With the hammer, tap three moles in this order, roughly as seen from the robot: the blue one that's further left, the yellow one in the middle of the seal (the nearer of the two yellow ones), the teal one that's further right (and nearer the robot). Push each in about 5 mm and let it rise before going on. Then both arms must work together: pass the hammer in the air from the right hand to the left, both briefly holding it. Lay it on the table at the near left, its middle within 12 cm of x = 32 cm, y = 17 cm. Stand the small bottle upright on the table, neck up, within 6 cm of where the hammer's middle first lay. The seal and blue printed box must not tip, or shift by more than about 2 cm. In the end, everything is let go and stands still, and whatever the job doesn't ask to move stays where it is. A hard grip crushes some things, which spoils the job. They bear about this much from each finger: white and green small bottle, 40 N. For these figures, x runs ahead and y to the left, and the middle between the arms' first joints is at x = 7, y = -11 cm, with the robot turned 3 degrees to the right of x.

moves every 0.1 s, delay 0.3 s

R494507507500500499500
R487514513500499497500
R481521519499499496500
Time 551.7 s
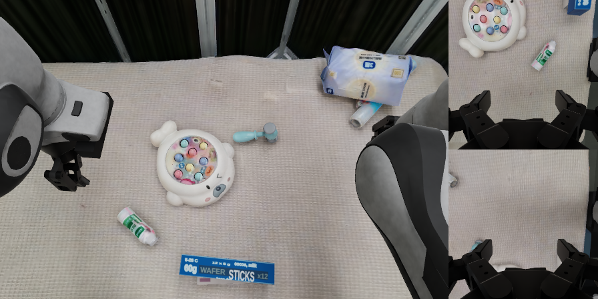C568 R561636291498600502492501400085e554551173 L436636299499600500493500400085e430551181

R480522521499499496500
R482520522500499496500
R482520521500499496500
R481521520500499496500
R482521521500498496500
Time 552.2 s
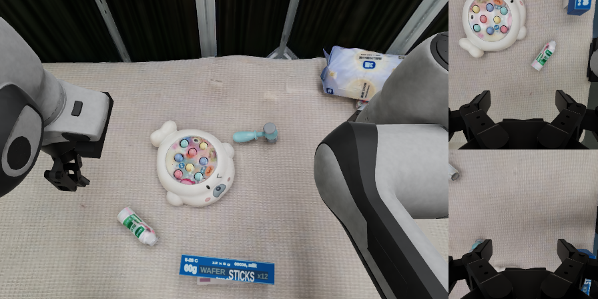C568 R553645299504600501495501400085e553548184 L436636299499600500493500400085e430551181

R482521522500498495500
R482521521500499495500
R481520521500499496500
R482520521500499496500
R482521521500499495500
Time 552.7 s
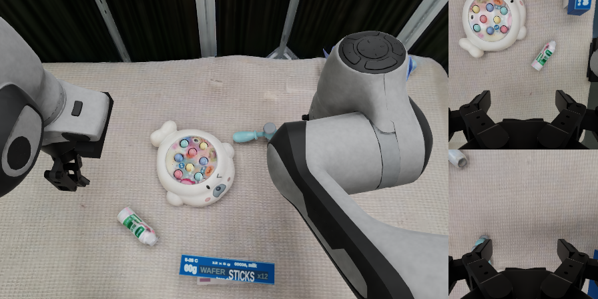C568 R543656310511599501498501400085e552544201 L436636299499600500493500400085e430551181

R482521522500499495500
R481521522500499496500
R482521522500499496500
R482521521500499496500
R481521521500499495500
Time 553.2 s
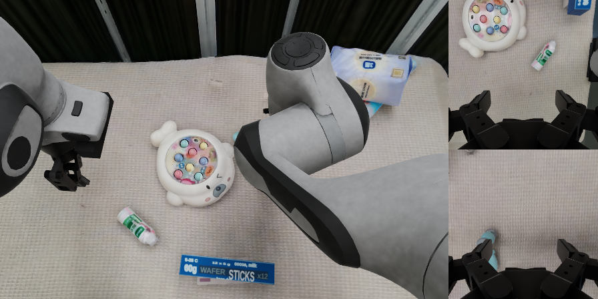C568 R533667320518598501501501400085e550545220 L436636299499600500493500400085e430551181

R481520522500499495500
R482521521499499495500
R482521521499499496500
R482520521500499496500
R489512513
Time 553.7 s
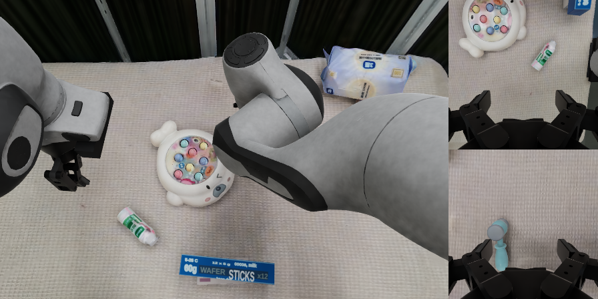C568 R523678330526597501503501400085e549550239 L436636299499600500493500400085e430551181

R492510511500499497500
R493509511
R489512513500499497500
R492511509
R495506507
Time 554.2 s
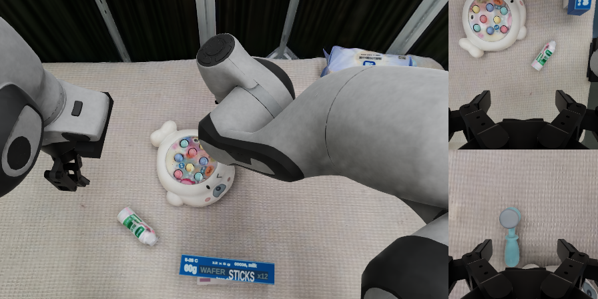C568 R517685337530595502505500400085e546556251 L436636299499600500493500400085e430551181

R496504506500500499500
R496505506
R496506506
R496505506500500498500
R497505505
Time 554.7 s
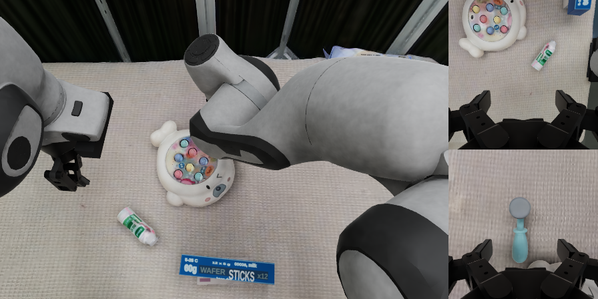C568 R513689340532595502506500400085e544560257 L436636299499600500493500400085e430551181

R495505504
R498503503
R501501502
hold
hold
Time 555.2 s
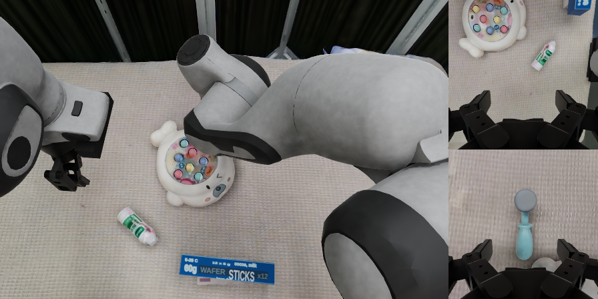C568 R511691342534594502506500400085e543563260 L436636299499600500493500400085e430551181

hold
R500509500
R499519499
R499528498500501500500
R499529499501502500500
R499521500501501500477
R499515500500501500477
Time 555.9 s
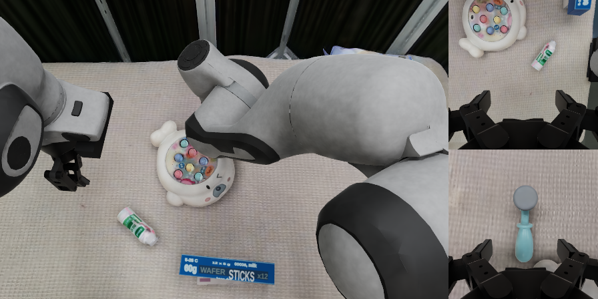C568 R511698342534594501505499400085e542565262 L436636299499600500493500400085e430551181

R500512501500501500480
R500512502500500500489
R500508501501499500460
R499502500501500500460
R500498500500500500460
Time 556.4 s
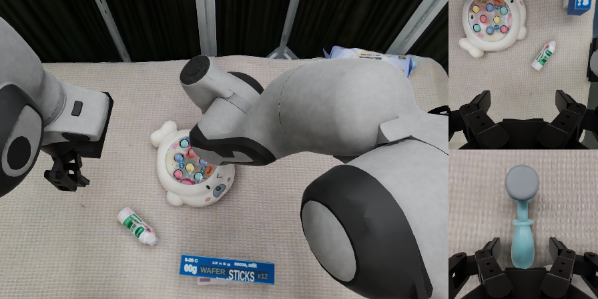C568 R511707342534594501504499400062e541570266 L436636299499600500493500400085e430551181

R500498499500500500460
R500499499500500500469
R500500500500500500478
R497489498500500500486
R494478497500500500487
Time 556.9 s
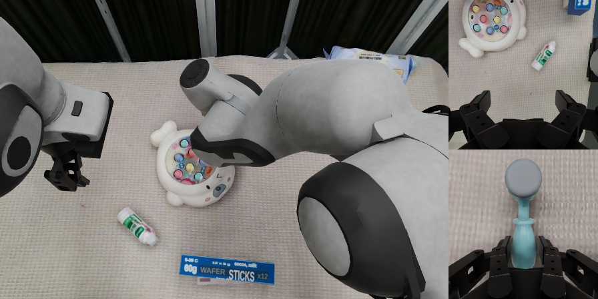C568 R511707342535594501504500400028e540570266 L436636299499600500493500400085e430551181

R491467496499500500487
R490466495
R491472496
R492475496
R496485497
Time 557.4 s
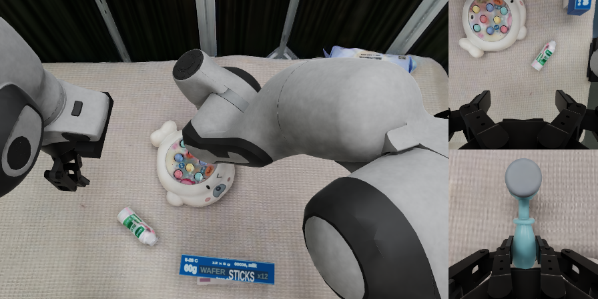C568 R508696341535594501504500400027e540566262 L436636299499600500493500400085e430551181

R499495499
R501503500
R500503500
R500500501
hold
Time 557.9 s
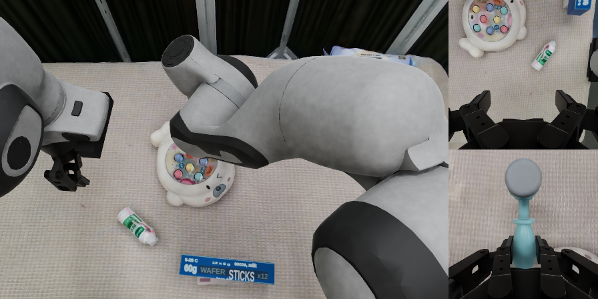C568 R506690339535594501504499400027e540562258 L436636299499600500493500400085e430551181

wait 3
R498498498500494500490 L501501501
R496496495499487501490 L501503502500500498500
R494495492498483501490 L502505503500500497500
R495495492498482501490 L503506503499500496500
R495496493498482501490 L504506504499500496500
R495496492498482501490 L504506504500501495500
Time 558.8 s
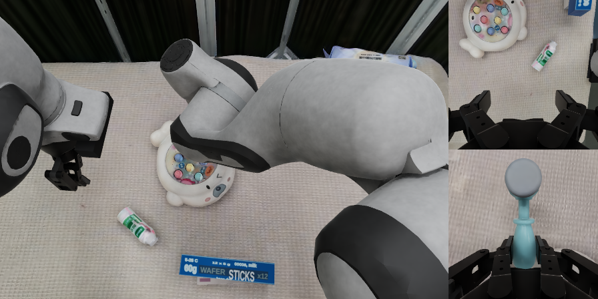C568 R504688338533594504520497402027e541561256 L436637299501600500493500400085e430551181

R495496492498482501490 L503507505500501495500
R494496492498481501490 L503508504500500495500
R495496492498481501490 L504508505499500495500
R495496492498482501490 L504507504499500495500
R495496493498482501490 L504507504500500495500
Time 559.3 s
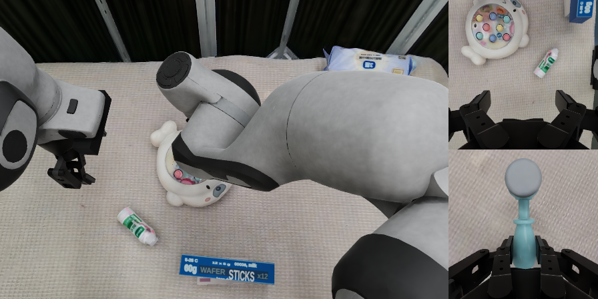C568 R501686334529595511553494415027e542557251 L437640301508600499493500400085e429550184

R494497492497482501490 L504506505500500495500
R494497492497482501490 L504507504500500495500
R495497492498482501490 L504508505499501495500
R494497492498482502490 L504507505500501495500
R495498492497482502490 L504507505499500495500
